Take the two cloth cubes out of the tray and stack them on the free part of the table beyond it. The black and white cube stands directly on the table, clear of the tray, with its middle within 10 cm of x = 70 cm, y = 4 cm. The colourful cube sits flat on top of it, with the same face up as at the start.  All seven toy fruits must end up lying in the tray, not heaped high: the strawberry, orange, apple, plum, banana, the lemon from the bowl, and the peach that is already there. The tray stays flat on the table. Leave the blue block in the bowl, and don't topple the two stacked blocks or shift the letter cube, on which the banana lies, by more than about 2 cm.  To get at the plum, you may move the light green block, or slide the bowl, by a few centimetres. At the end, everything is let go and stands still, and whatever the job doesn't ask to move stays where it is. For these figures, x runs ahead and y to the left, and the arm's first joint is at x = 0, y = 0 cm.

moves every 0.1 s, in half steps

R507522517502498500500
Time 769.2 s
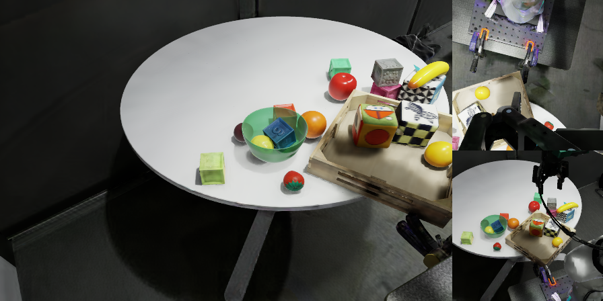C545 R593519335503595468423481439088e652458256

R511546533504494500500
R517584560506488503500
R523612578510484503500
R526636595512478503500
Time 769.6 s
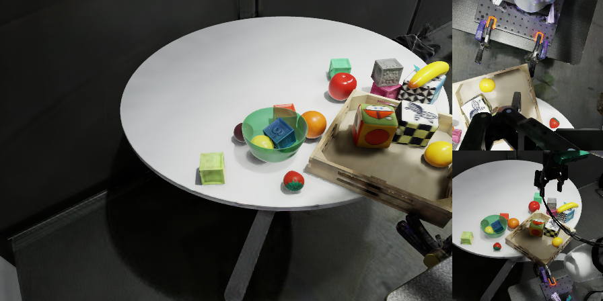C545 R594530343503596471426483435088e651457259

R527650603514472505500
R527656607518466506500
R529658607520464506500
R529656607520462506500
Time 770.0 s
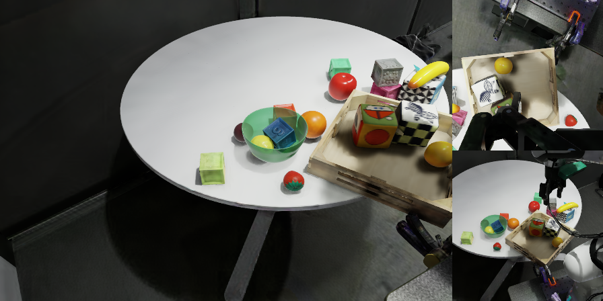C545 R597550358503598479436486425088e647455267

R529656607522462506500
R527654607522462506500
R527654607520462506500
R522648612518466506500
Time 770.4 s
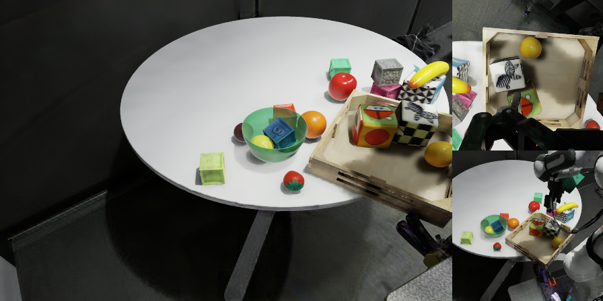C545 R601576375502600492453494412088e639453282

R518642618516470505500
R517622604512476505500
R514604592508482503500
R510578573506486503500
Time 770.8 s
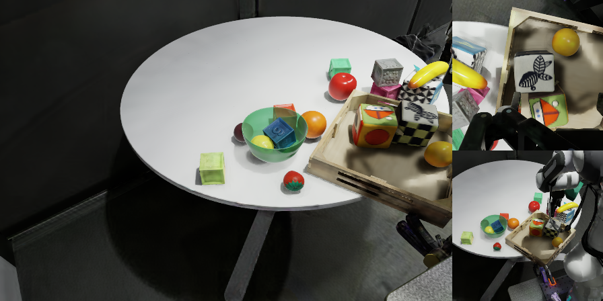C545 R604594389500600498463498407088e630455299

R503560560506490503500
R499532534504492502500
R499510512
R500498504
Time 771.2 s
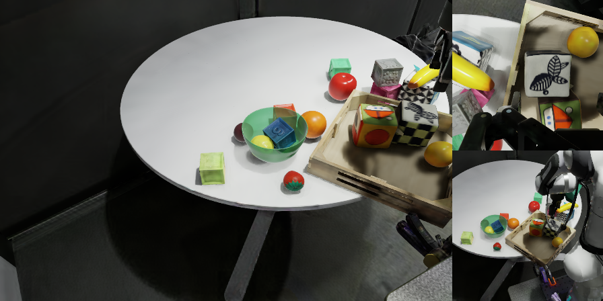C545 R604601393501600499466499406088e625458307

R498490502
R498490502
R498490502
R498490502
R498490502
R498492502
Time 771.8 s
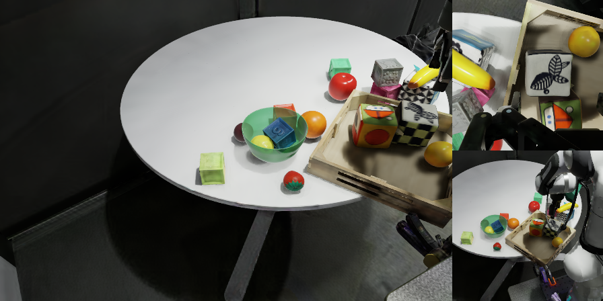C545 R604600393501600499467500406088e625458307

R498492500
R500494498
R502496496
R502500496
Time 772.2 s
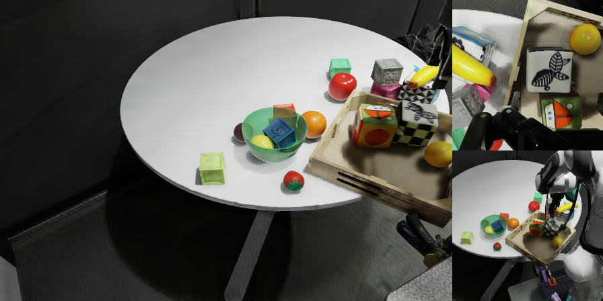C545 R603599394500600500467500406088e625458306

R505502494
R504502496
hold
hold
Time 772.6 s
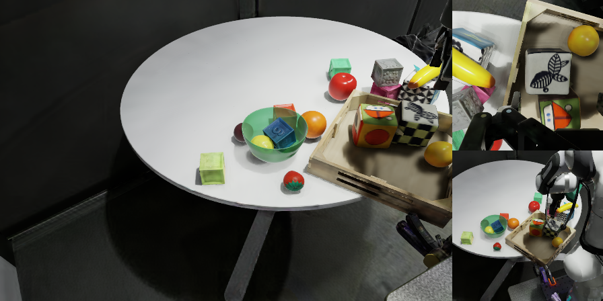C545 R604599393499600500467500406088e626458306

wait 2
R498524504
R497548508
R497574512
R497594516
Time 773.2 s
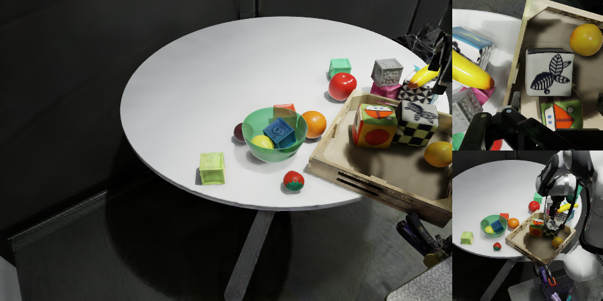C545 R604604393498600501467500406088e624459308

R497600516
R497598514
R495586516
R492574517
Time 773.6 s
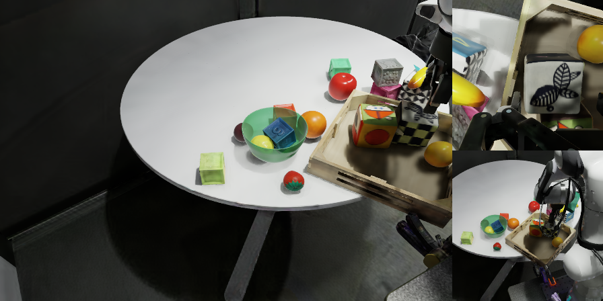C545 R604615393499600501467500406088e619463316

R492562517
R492556517
R493550515
R493546515
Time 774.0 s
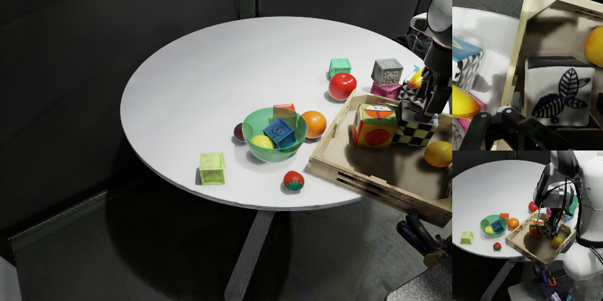C545 R604621393499600501467500406088e617467321

R493542513
R491540513
R491536513
R491534511
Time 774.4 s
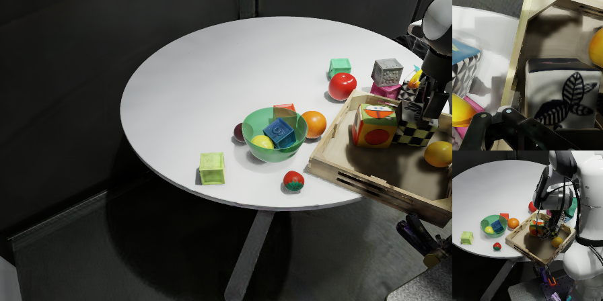C545 R604625393499600501467500406088e616468324

R493524505
R496516498
R496512500
R494512499
R494512499
R494512499
R494512499
R494512499
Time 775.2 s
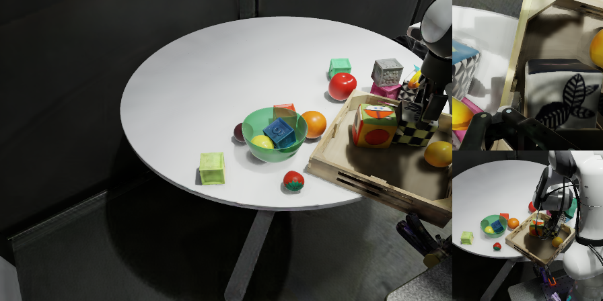C545 R604626393499600500467500406088e615469324

R496512500
R498510502
R500508504
R499504506
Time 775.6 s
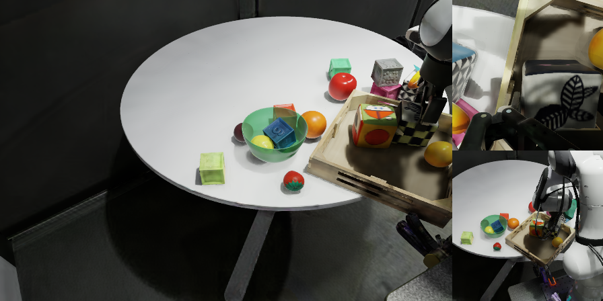C545 R604627393500600500467500406088e615470325

R497500506
R497498506
hold
hold
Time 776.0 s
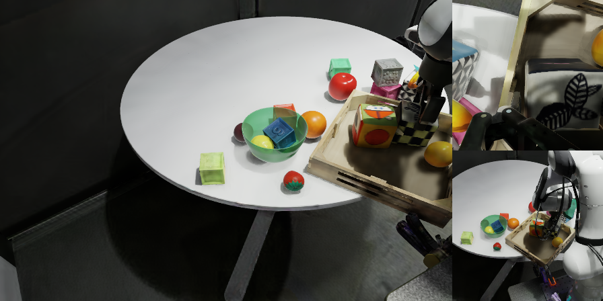C545 R604627394499600500467500406088e615470325

hold
hold
hold
R500500496498500498460
R500500496498500498460
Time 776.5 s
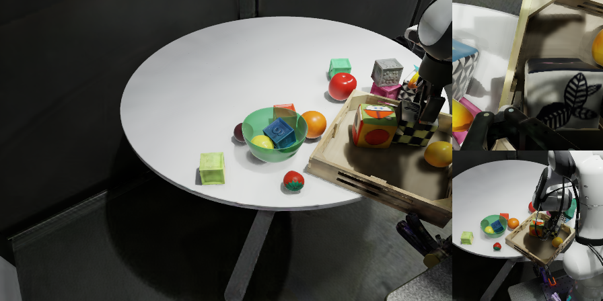C545 R604627394499600500467500406082e615470325

R500500496498500498460
R500500498498500500460
R500500498498500500460
R500500496498500498460
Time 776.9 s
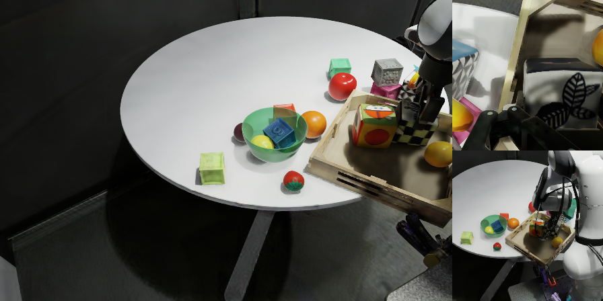C545 R604627394499600500467500406080e615470325

hold
hold
hold
hold
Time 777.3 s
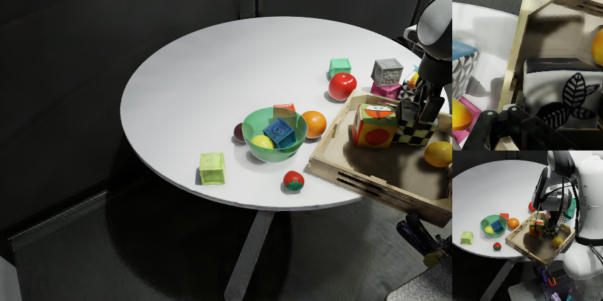C545 R604627394500600500467500406080e615470325

hold
hold
hold
hold
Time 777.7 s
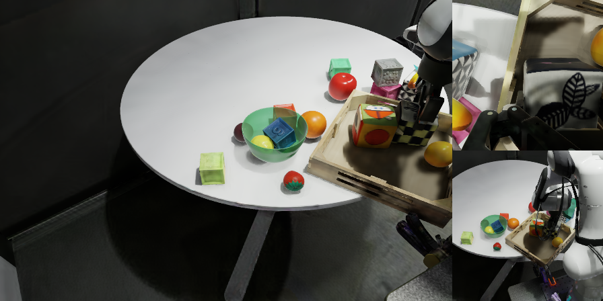C545 R604627393500600500467500406080e615470325

R507476491
R510452483
R512406481
R510364483
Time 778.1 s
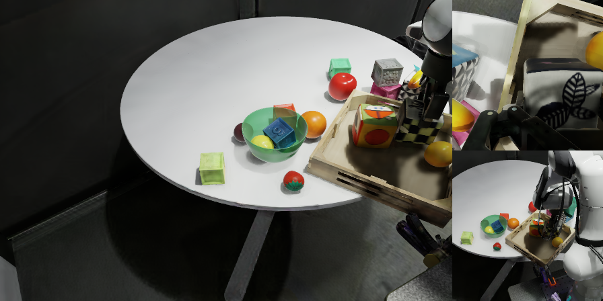C545 R605625392502600498467499406080e615468323

R498322496
R490298505504502504490
R439324531503510506490
R393362557503516508490
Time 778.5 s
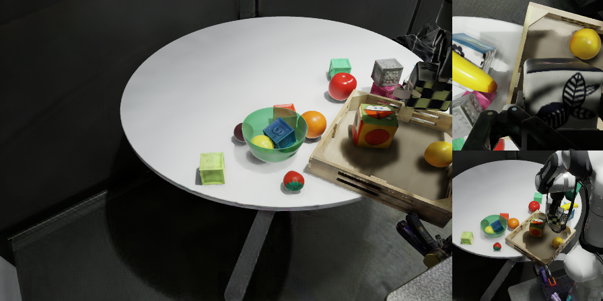C545 R605601394503600497466498406080e624459308

R358416584503522506490
R340460602502528504490
R335500614500534504490
R334526624500536504490
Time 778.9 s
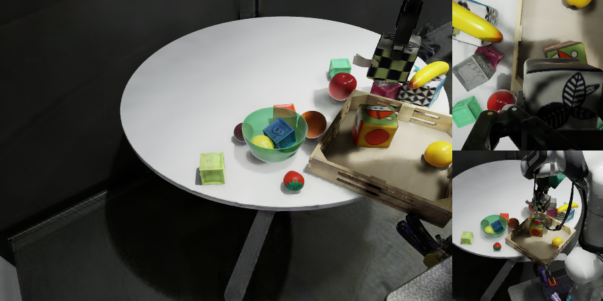C545 R582588407501600499452499413080e618461311

R336546628500538504490
R334554630500540504490
R334566628500540504490
R334572626500538504490
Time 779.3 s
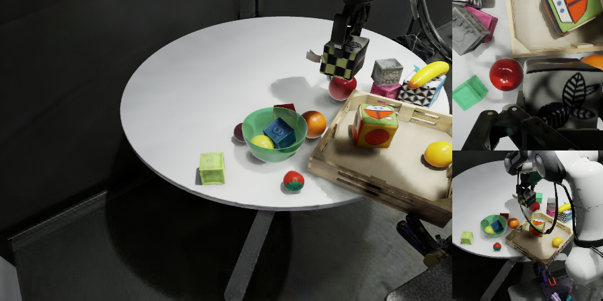C545 R561595422501600499435500424080e604475325

R341588622499534506490
R347602619499532508490
R373616601499524508490
R396624583499516510490
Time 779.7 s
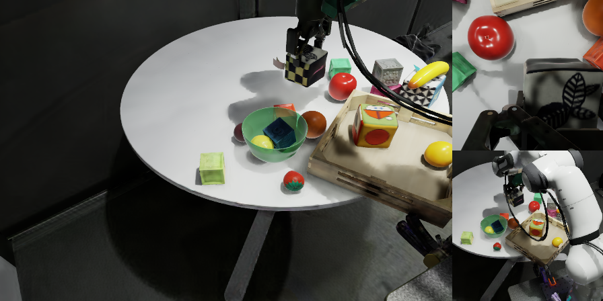C545 R543609436502600499424501434080e593495337

R426614564501508510490
R449598550503504512490
R465568537503502512490
R471546530503502514490
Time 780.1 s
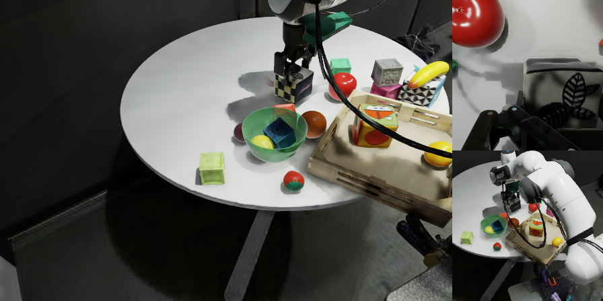C545 R539625440503600499423502436080e589511342

R472528524503502514490
R474520520503502512490
R479508512501502510490
R486502505501502506490
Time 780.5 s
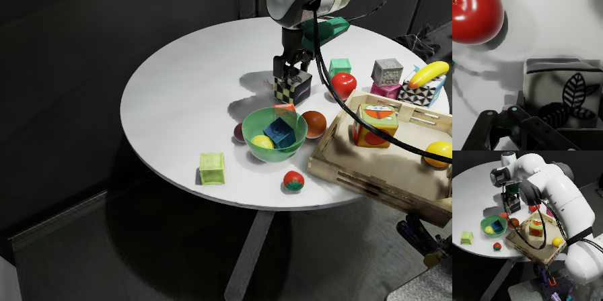C545 R538628441503600499423502436080e589514343

R488502501499502506490
R488502501499500506490
R488502501499500506490
R488502501499500506490
R488502501499500506490
R488502501499500506490
R488502501499500506490
R488502501499500506490
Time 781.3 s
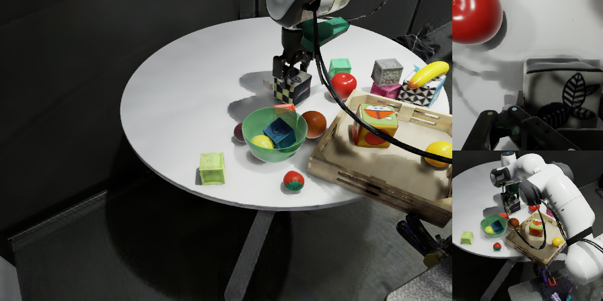C545 R538628441502600499423501436080e589514343

R490502503501500506490
R493500505
R497500506
R500500504
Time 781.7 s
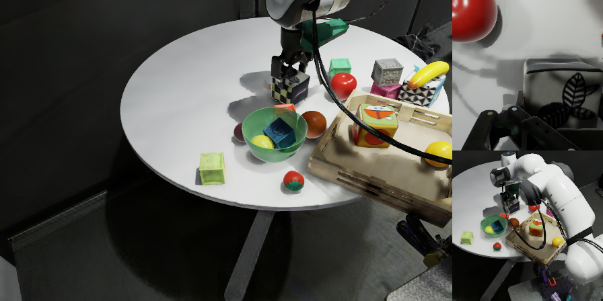C545 R537628441500600499423500437080e589515344

hold
hold
hold
hold
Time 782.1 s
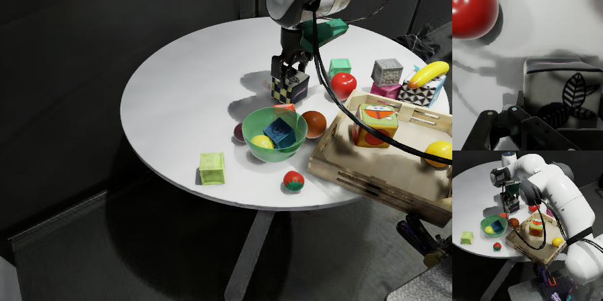C545 R537628442500600500423500436080e589515344

hold
R502498496
R502498496
R502498496
R502498496
R502498496
R502498496
R502498496
R502498496
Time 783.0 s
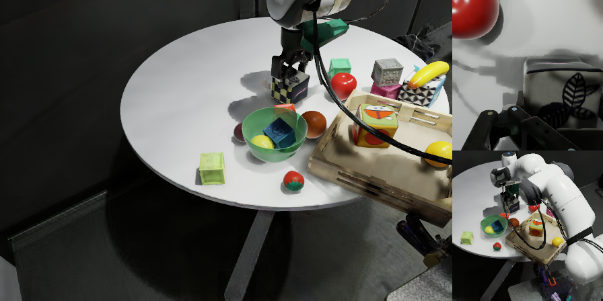C545 R537628442499600500423500436080e589514344

hold
hold
hold
hold
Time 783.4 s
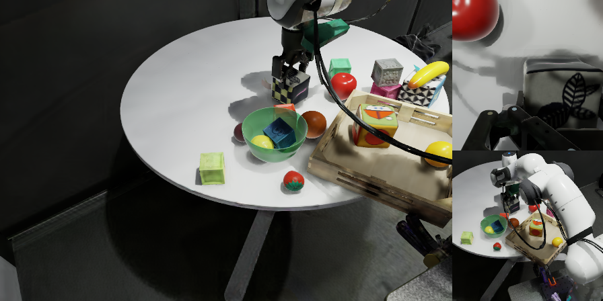C545 R537628441500600500423500436080e589514344

hold
R498498500498500500514
R498498500498500500509
R498498500498500500509
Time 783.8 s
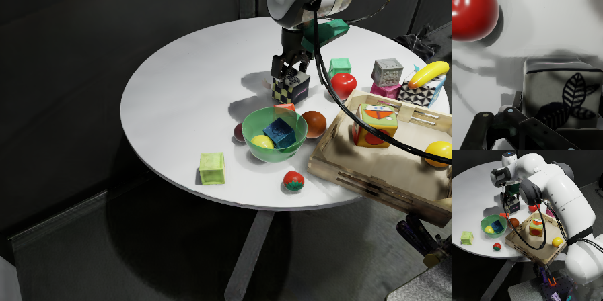C545 R537628441500600500423500436087e589514343

hold
hold
hold
hold
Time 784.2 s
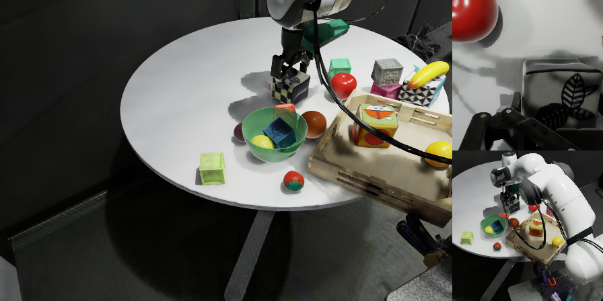C545 R537628441500600499423499436089e589514343

hold
R500500504
R500502504
R502504504
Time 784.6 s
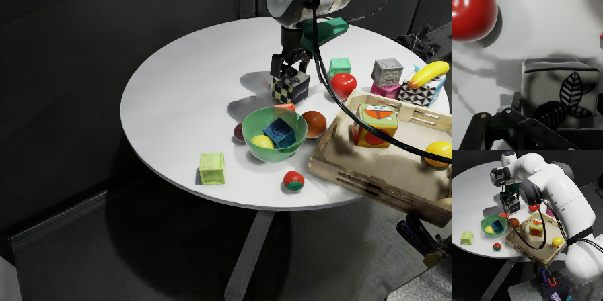C545 R537627441500600499423499436089e589514344

R502504504
R502504504
R502504504
R500504504
R500504502
R498504502
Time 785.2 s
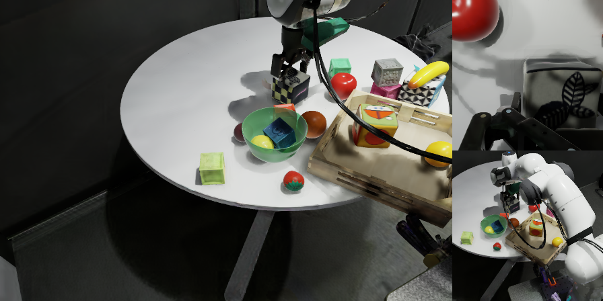C545 R537627441500600499423499436089e589514344

hold
hold
hold
hold
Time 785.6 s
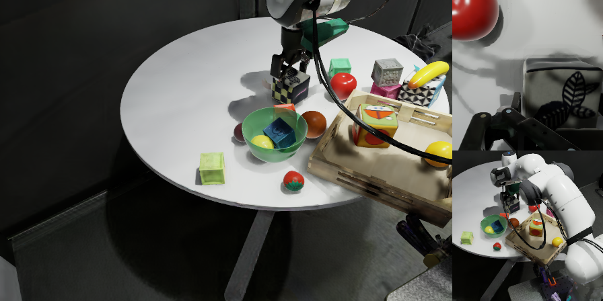C545 R537628441500600499423499436089e589514344

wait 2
R509478493500500496500
R515458487
R527430470502508496500
R540406451502514500500
R574402414502534500500
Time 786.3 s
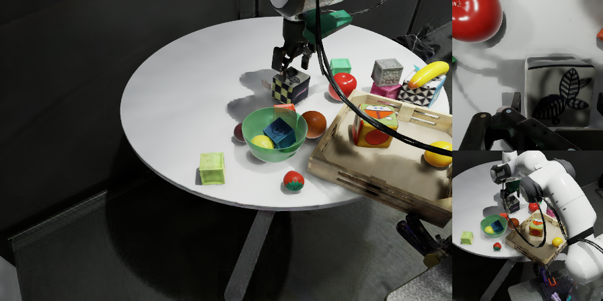C545 R538621441499600500421499438089e590508342

R601406382502550500500
R623424354500566498500
R635440333500578498500
R643458318498584500500
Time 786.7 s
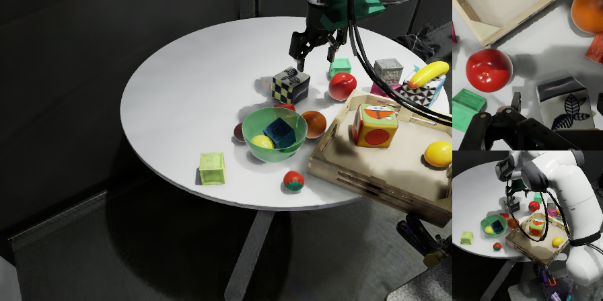C545 R552610428500600500406500465089e594487331

R645468314500586500500
R638470325502578500500
R629466339504570500500
R605468361504554500500
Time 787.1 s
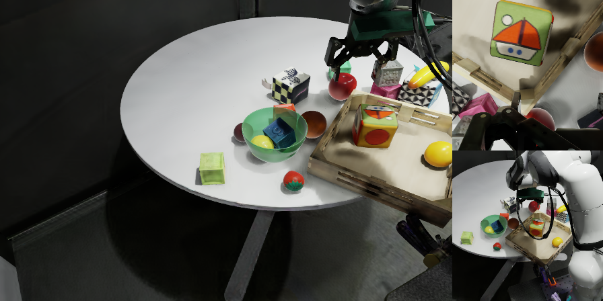C545 R569608410502600499400502498089e600473320

R587470381504542502500
R564474407506530503500
R551478426506522503500
R532486451504514502500
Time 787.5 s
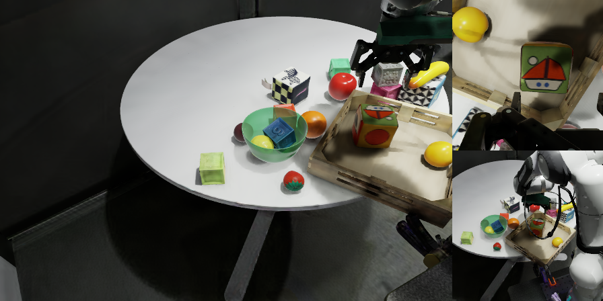C545 R579606397501600499401501516089e608465312

R517490471504508504500
R507492485504504502500
R505494490504504502500
R505494490504504502500
R505494490504504502500
R505494490504504502500
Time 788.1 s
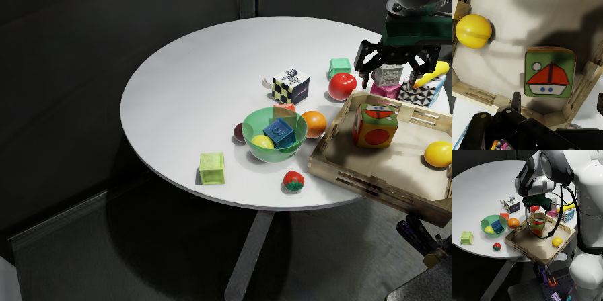C545 R581606395501600498402501517089e609464311

R505494490504504502500
R505494490
R503494492
R503494494
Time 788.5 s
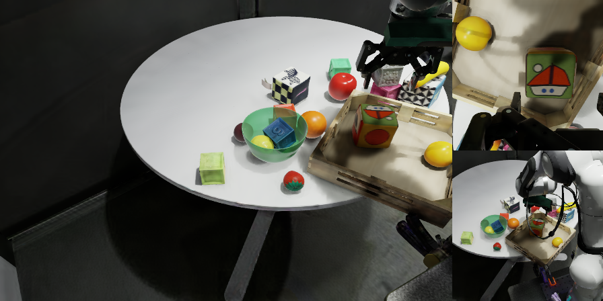C545 R581605394500600499402500519089e610463310

R500496496
hold
hold
hold
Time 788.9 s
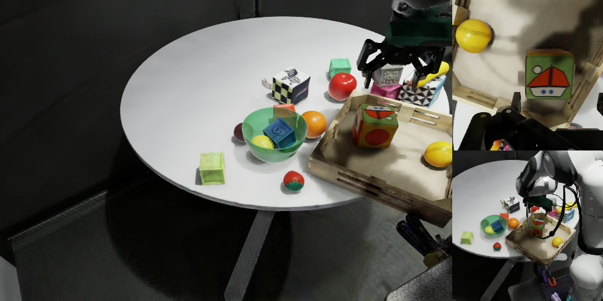C545 R581605393499600500402499520089e611462309

R502502504
R502502504
R502502504
R502502504
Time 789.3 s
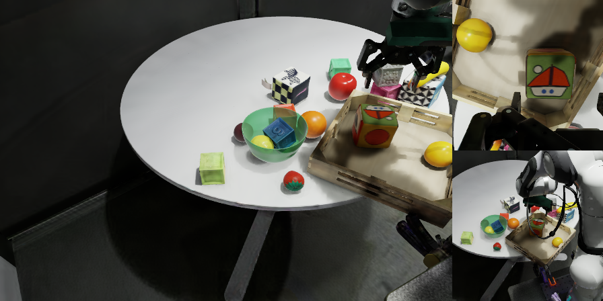C545 R581604393499600500402499519089e611462309

R502502504
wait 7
R495524510
R491546515502500500500
R489568515
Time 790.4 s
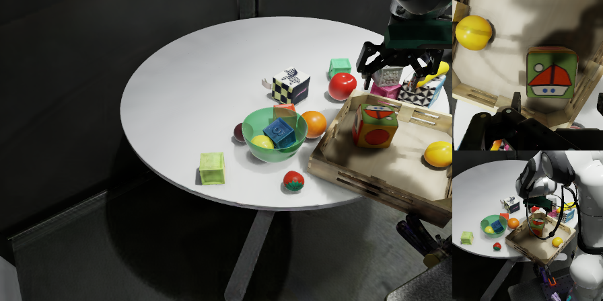C545 R581607394500600501402500520089e609464311

R487584509
R491584507
R493578507
R495566508
